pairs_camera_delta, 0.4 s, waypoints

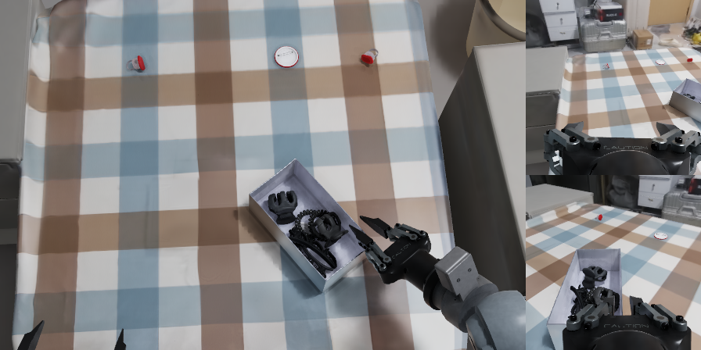R 148 76 1154, -54 -41 74, 77 -59 24, 22. L -227 191 952, 8 -54 84, 99 10 -3, 101. Camera 1171, 0 -38 -93

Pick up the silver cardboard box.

R: position x=+0 y=+7 z=+15 rotation rx=+0.0 ry=-0.2 rz=-0.4 grip=-22
